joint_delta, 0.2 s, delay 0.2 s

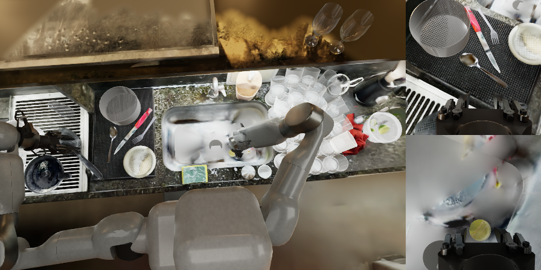R joints 35 58 -126 104 -140 24 16, 317 -204 20, -3 2 -100, -93 -38 2, 54. L joints 27 6 3 -84 -26 15 87, 356 521 366, 11 -37 -92, -90 -43 7, 45. Camera 111 -14 1377, 23 -2 -97, -8 -100 0

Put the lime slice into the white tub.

R493503503492501498500501
